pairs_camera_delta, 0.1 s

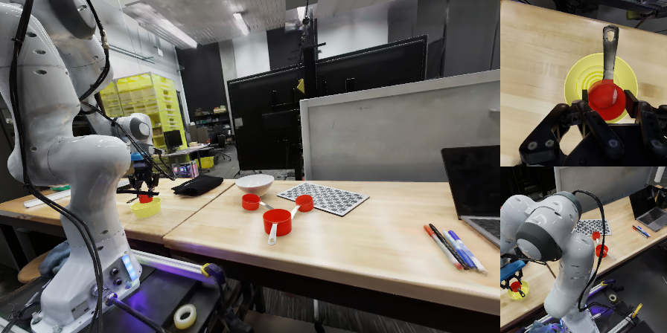R -454 125 861, 7 100 -2, -97 8 21, 53. Camera 337, -13 -97 -23

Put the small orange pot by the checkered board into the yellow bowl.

position x=+5 y=+32 z=+3 rotation rx=-0.5 ry=+0.0 rz=-0.2 grip=-40
